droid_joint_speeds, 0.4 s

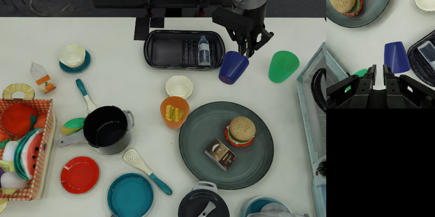R joints -182 -90 131 -137 -79 40, 429 165 142, 12 19 -98, -66 -72 -22, 14. Camera 924 -56 743, -47 0 -88, 0 100 0

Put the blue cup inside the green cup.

[0.56, 0.07, 0.20, -0.45, -0.90, 0.04, 0.26]
